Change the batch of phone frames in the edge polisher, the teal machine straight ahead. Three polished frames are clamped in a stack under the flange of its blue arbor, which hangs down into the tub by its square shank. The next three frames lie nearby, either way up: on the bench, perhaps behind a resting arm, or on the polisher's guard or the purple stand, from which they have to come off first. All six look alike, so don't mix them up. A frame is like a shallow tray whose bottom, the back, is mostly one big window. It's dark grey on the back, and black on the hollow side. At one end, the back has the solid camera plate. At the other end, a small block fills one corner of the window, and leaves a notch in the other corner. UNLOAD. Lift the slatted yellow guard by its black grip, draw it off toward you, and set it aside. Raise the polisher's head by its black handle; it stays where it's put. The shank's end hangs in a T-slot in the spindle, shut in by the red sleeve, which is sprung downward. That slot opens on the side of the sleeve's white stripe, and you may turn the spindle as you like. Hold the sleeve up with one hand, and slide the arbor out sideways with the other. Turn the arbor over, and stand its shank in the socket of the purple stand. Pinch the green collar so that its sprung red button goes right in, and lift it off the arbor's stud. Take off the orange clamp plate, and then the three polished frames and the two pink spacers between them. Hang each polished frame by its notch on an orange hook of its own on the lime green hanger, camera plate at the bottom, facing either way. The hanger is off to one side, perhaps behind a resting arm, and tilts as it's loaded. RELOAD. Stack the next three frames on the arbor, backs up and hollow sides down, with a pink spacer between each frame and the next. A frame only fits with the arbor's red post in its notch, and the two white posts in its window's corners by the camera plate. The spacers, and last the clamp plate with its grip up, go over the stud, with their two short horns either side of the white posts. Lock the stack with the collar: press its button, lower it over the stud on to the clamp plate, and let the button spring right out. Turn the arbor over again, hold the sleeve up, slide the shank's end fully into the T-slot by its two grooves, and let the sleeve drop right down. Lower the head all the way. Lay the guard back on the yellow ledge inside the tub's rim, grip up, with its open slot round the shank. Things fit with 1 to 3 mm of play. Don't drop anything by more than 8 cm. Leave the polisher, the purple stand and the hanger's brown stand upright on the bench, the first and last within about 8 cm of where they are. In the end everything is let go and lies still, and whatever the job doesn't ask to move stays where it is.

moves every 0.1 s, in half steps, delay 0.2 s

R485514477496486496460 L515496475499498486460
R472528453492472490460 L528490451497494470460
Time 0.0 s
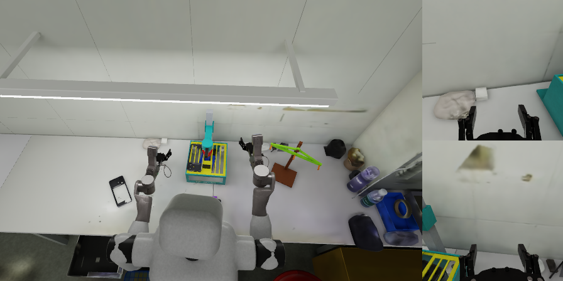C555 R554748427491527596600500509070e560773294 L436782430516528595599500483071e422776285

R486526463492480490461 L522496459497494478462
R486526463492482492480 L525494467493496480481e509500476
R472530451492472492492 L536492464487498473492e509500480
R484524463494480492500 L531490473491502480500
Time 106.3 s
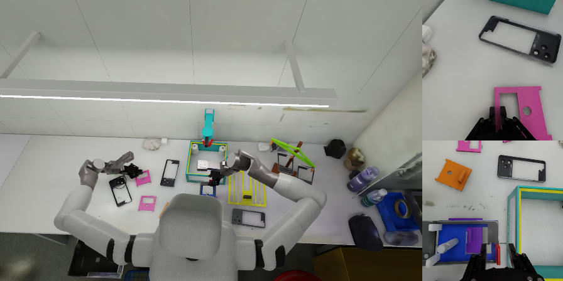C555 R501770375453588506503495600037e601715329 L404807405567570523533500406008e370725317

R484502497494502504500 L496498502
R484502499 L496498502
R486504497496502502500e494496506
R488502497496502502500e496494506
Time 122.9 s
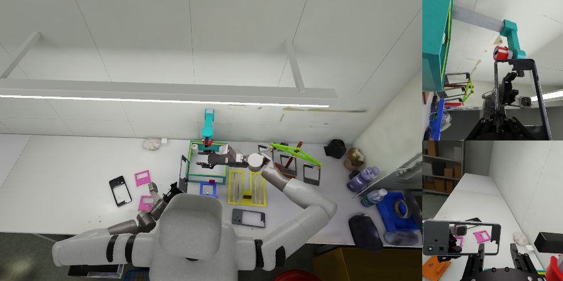C555 R486736388402513514512486598044e607716321 L477755370566468568456410501006e369740287

R486500497494496506500 L513482479497500488495e513520473
R486500499492496506500 L507492488498500494495e511518471
R484498499492494508500 L500500496
R484500499492494508500
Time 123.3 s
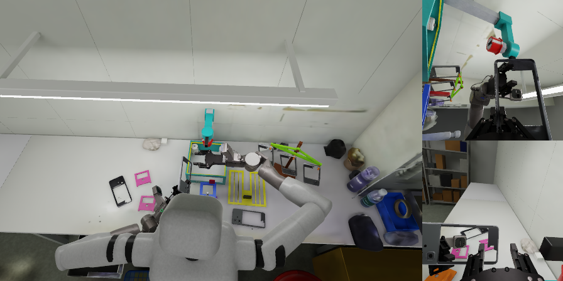C555 R483735388401507509509492599044e604718324 L479752367564464568450414502006e371742284

R484500499492494508500
R484500499492496508500
R484500499494496508500 Le507510480
R488502499494496506500 Le509512478
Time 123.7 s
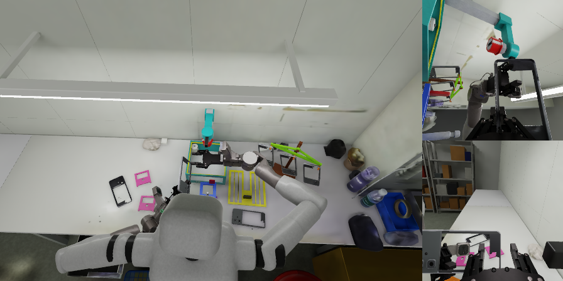C555 R480735388400502505505497600044e602720326 L479752367563465569450414502006e371743282

R494502500
hold
hold
hold
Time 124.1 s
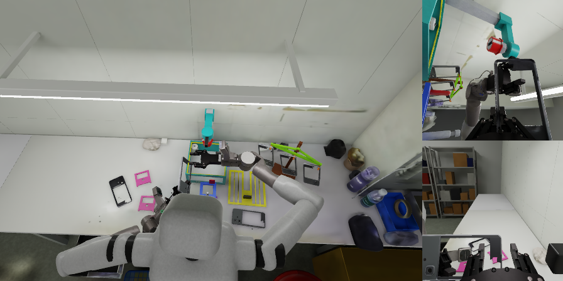C555 R478735387400499503503500600044e600721328 L479752366563465569449414502006e372744280

hold
hold
hold
hold
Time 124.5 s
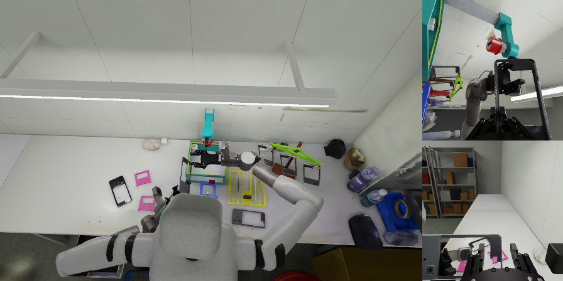C555 R478735387400499503503500600044e600721328 L479752366563465569450414502006e372744280

hold
R490508498
R480512499
R478514499500498502500
R482512501
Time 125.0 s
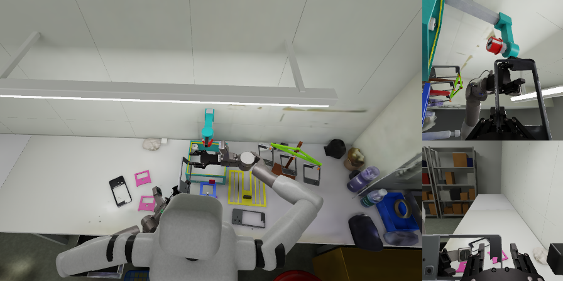C555 R477736387400499504504500600044e600722328 L479752366563465569450414502006e372744280

R490510500
R490508500
R488510501
R486510499
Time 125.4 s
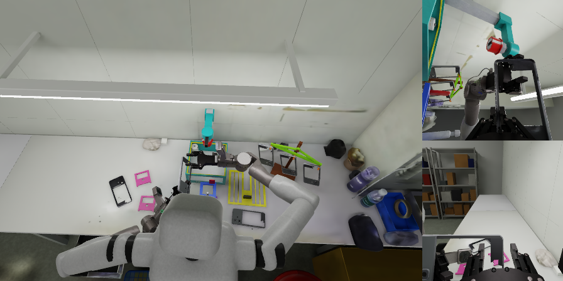C555 R474737388400498503503500600044e597724330 L479752366563465569450414502006e372744280

R488510499
R492506500
R496504500
hold
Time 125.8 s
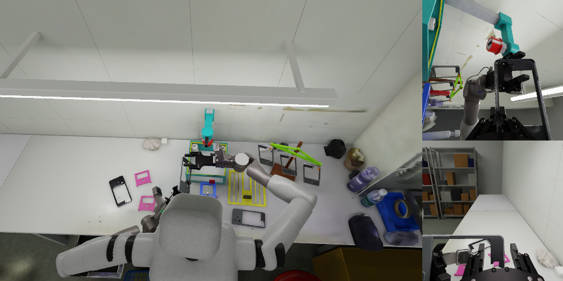C555 R471739387400498502502500600044e596724331 L479752366563465569450414502006e372744280

R500502500500500500460
R500502500500500500460
R500502500500500500470
R500502500500500500479
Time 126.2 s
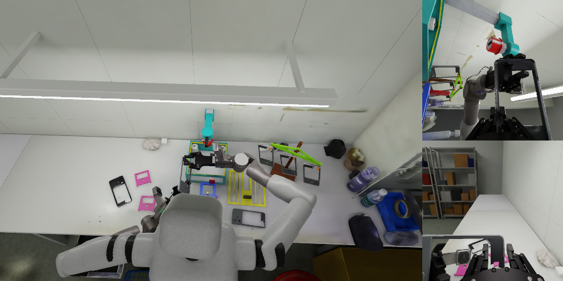C555 R471739387400498503503500600027e596724331 L479752366563465569450414502006e372744280

R500502500500500500479
R500502500500500500479
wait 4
L498500498502500498514
L498500498502500498506
L496500498500500500517
L496504496498500500512
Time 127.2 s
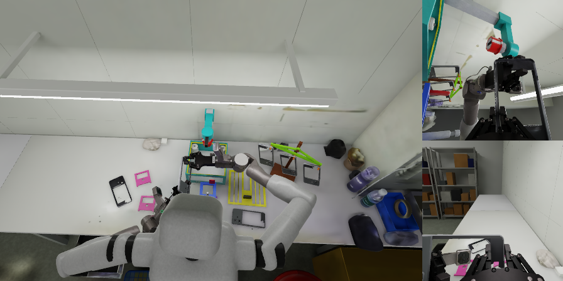C555 R471740387400498503503500600022e595724331 L479751366563463568449414501014e372744279

L470518501500502502508e495488482
L446532506504502504500e489480480
L440538511504498508500
L449536514511504518500
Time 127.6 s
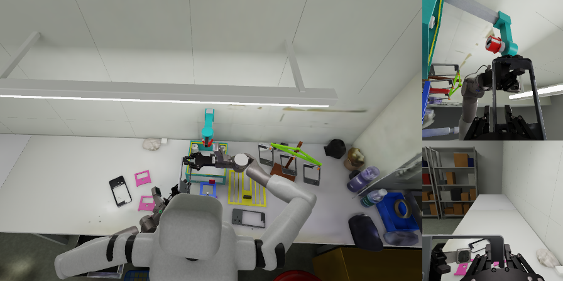C555 R471740387400498503503500600022e595725331 L476753366564463567449414502025e371743278

L449534518517510527500
R512506493499500484490 L447530528523510531500
R525516487501500468490 L451526526523510531500e491482512
R531514485502500462490 L453526526523510531500e492486510
